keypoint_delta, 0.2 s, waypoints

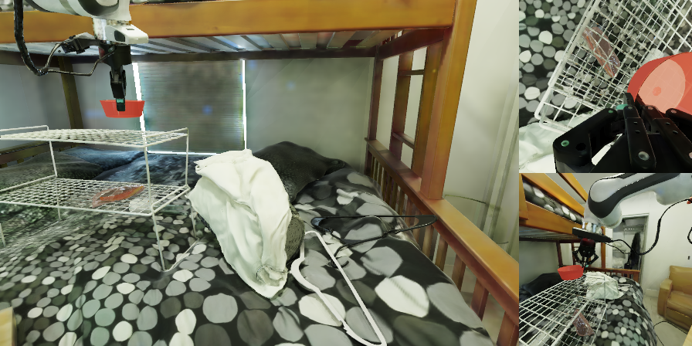R -383 67 844, -12 97 20, -30 -22 93, 5. Camera 501, 0 30 95, 100 1 0

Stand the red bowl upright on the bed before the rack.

R497497491504501498507504490
